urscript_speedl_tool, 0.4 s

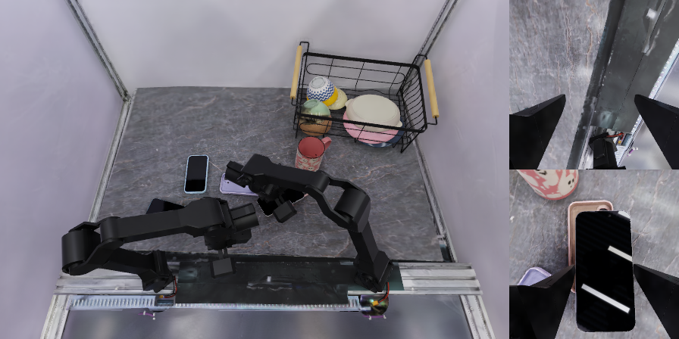R 57 895 405, 35 92 19, 48 0 -88, 67. L -113 843 228, -1 100 -1, 22 0 -98, 85. Camera 949, -2 87 49, 100 2 0

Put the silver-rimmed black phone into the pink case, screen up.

speedl(in_tool([0.052, -0.038, 0.046, -0.18, -0.20, -0.11]), a=5) # right
rq_move(77) # right
speedl(in_tool([0.000, 0.000, 0.000, 0.00, 0.00, 0.00]), a=5) # left
rq_move(1) # left
